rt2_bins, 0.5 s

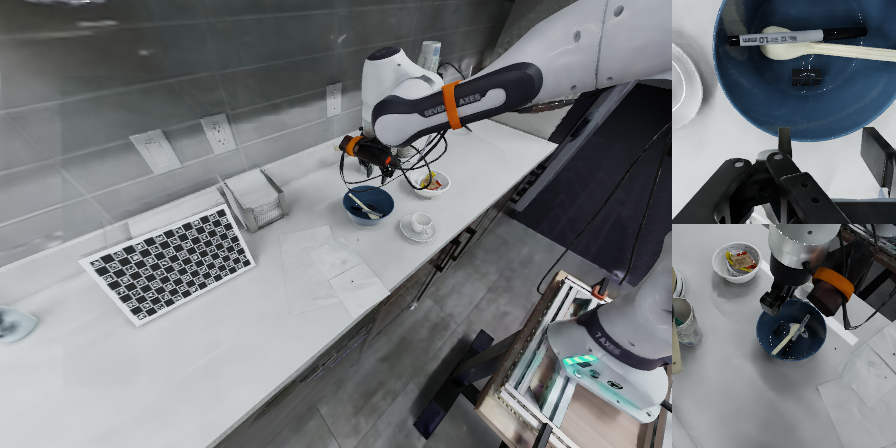R 664 104 151, 3 -18 -98, 98 22 0, 51. Camera 274 599 601, 51 -43 -74, -63 -78 1

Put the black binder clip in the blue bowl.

0 128 128 128 128 128 128 110
